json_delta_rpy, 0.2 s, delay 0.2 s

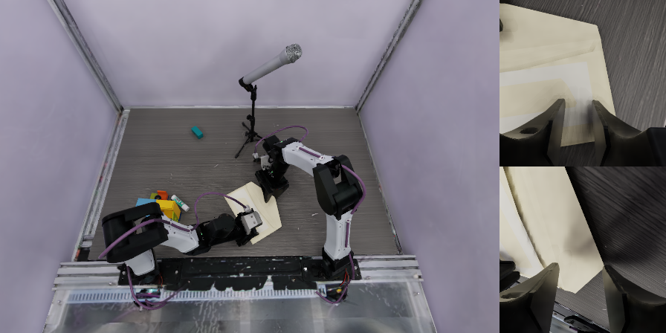R 266 -115 27, -17 28 -95, 45 -83 -33, 45. L 140 -49 25, 33 -84 -43, -93 -36 0, 30. Camera -145 -3 951, 51 -3 -86, -2 -100 2

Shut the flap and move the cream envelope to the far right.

{"right": {"position": {"x": 0.5, "y": -0.3, "z": 2.0}, "rotation": {"roll": 0.7, "pitch": 0.4, "yaw": -0.3}, "grip": 0.42}, "left": {"grip": 0.33}}
